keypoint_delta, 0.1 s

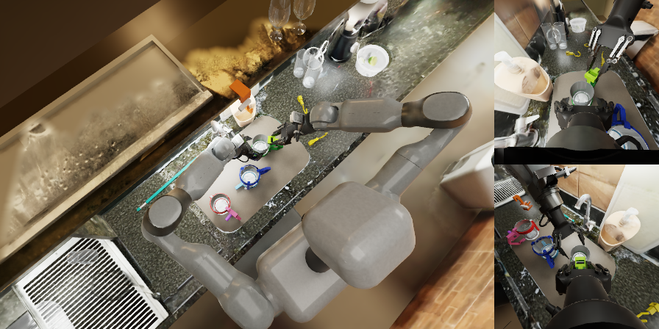R 109 1145 457, -52 85 4, 6 -1 100, 34. L 46 1198 449, 50 78 38, 60 0 -80, 89. Camera 1272, 0 96 29, 100 0 0

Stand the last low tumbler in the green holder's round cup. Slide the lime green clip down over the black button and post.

R500503501502499533498500466 L508511505502500496498500504
